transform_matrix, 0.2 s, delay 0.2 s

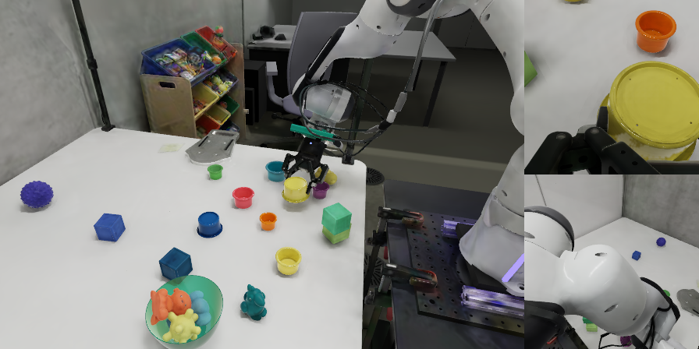R 451 -262 60, 21 71 -67, 96 -27 1, 72. Camera 349 561 659, 21 -81 -55, -97 -25 0
matrix: 0.178 0.961 0.210 0.451 0.643 -0.275 0.715 -0.262 0.745 0.008 -0.667 0.060; gripper: 0.072

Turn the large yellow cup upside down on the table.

matrix: 0.158 0.966 0.203 0.466 0.601 -0.257 0.757 -0.249 0.784 0.003 -0.621 0.022; gripper: 0.031
